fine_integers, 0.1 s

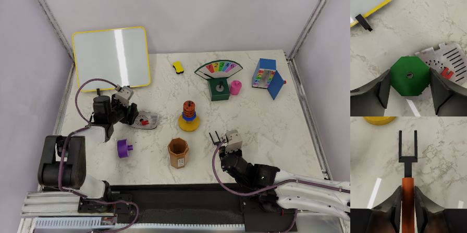R 176 -150 69, 82 25 -51, 30 -95 1, 18. L 378 231 74, 77 -41 -48, -49 -87 -4, 58. Camera -165 11 963, 50 3 -87, 0 -100 -3
17557,-14964,6906,-25790,-3969,-14739,1797,37787,23113,7400,24363,-6687,14525,5751

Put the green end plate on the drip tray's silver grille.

17557,-14966,6903,-25795,-3973,-14739,32,37498,23128,5597,24161,-6725,14328,1666
